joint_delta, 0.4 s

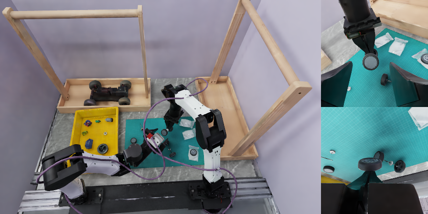R joints 23 116 97 -75 -4 57, 308 -127 95, -9 5 -99, -56 -83 1, 1. L joints -69 95 35 58 -23 10, 233 -78 162, 70 -71 -3, -70 -69 -20, 65. Camera -156 -49 972, 57 -3 -82, -5 -100 1

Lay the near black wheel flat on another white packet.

R500500500499499500499 L509540508532505501500
